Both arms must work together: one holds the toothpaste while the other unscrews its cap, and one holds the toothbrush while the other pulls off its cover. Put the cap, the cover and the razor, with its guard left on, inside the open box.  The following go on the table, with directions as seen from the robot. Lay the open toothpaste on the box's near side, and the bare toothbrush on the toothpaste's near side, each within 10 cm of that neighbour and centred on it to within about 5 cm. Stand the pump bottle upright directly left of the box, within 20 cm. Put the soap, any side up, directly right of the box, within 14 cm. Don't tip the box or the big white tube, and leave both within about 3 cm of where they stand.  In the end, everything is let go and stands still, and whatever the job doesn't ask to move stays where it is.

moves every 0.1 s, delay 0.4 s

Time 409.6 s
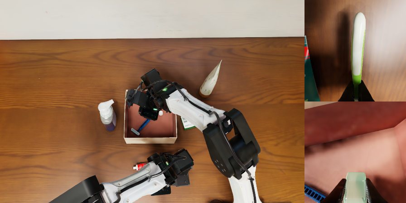C567 R492709327456589508521502598020 L508712261502600497508497400006

R499498502 L497505501502501503494
R499498502 L498504501502501503494
R499498502 L499502500
R499498501
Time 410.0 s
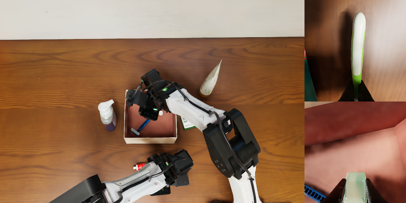C567 R492709327456589508521502598020 L508713261501600497509497400006

hold
hold
hold
hold
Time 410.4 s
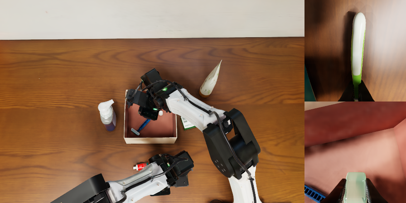C567 R492709328456589509521501598020 L508714261499600499508499400006

R499499500501500500519 L500500500500500500522
R499499500501500500519 L500499500500500500522
R500485500500500500515 L500485500500499499515
R500471500 L500470500
R509453497501501500500 L494450500502494496500
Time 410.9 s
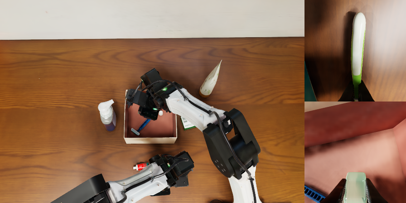C567 R492709328456589509522501598022 L508714261499600499508499400011

R518438494503503501500 L495433503505490490500
R532427487505507501500 L476436500507483487500
R543424484506509500500 L459447497507478486500
R560442475503512497500 L440462500506473487500
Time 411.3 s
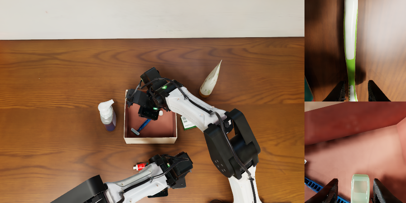C567 R493706325459591504522506597038 L503709259493600496509497400026

R568463470500513495500 L431473503504472489500
R573481464498514493500 L432476516504473489500
R574487463498514493500 L436477524503476489500
R574490461499514493500 L444479530503484490500
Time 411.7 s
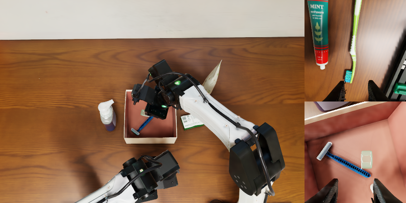C567 R504683320459591509528503596038 L491690258506600504529502404026

R573493461499514493500 L453479532503491490500
R573497460499513493500 L467476533505499490500
R572501461499511493500 L476478530505503492500
R568503462499508494500 L490483518505506493500
